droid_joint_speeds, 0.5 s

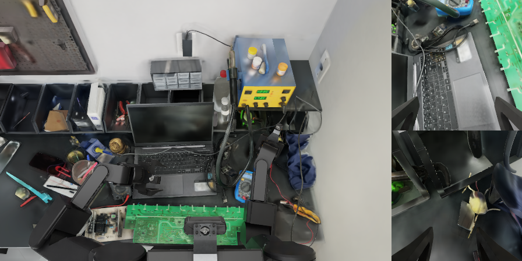R joints -21 -1 -8 -88 10 -20 63, 530 -316 86, 64 -34 -69, -49 -87 -2, 47. L joints 28 -49 -30 109 37 -65 -34, 337 146 173, 14 -73 -67, -91 17 -38, 84. Camera -22 20 1180, 49 -1 -87, -2 -100 0

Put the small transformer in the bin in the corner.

[-0.02, 0.01, 0.00, 0.06, 0.02, -0.10, 0.03, 0.53, 0.00, 0.00, 0.00, 0.00, 0.00, 0.00, 0.00, 0.15]
